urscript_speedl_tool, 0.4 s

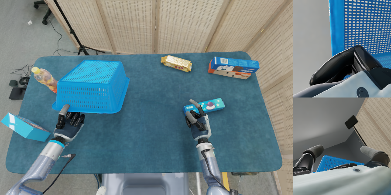R 156 593 207, -60 -55 58, 34 48 81, 69, tips 11 88 126, 3 144 142, -6 84 87, -22 83 79, -40 84 73. L -311 551 212, 10 -59 80, -2 81 59, 1, tips -11 103 102, 3 114 133, 14 80 94, 26 83 71, 44 81 67. Camera 846, -2 92 39, 100 3 0

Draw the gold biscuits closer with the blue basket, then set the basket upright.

speedl(in_tool([-0.033, -0.018, 0.038, -0.06, 0.41, 0.16]), a=5) # right
rq_move(88) # right
set_thumb([0.000, 0.000, 0.000]) # right
set_index([0.000, 0.000, 0.000]) # right
set_middle([0.000, 0.000, 0.000]) # right
set_ring([0.000, 0.000, 0.000]) # right
set_little([0.000, 0.000, 0.000]) # right
speedl(in_tool([0.122, 0.008, 0.063, 0.04, 0.02, 0.00]), a=5) # left
rq_move(255) # left
set_thumb([0.000, 0.000, 0.000]) # left
set_index([0.000, 0.000, 0.000]) # left
set_middle([0.000, 0.000, 0.000]) # left
set_ring([0.000, 0.000, 0.000]) # left
set_little([0.000, 0.000, 0.000]) # left
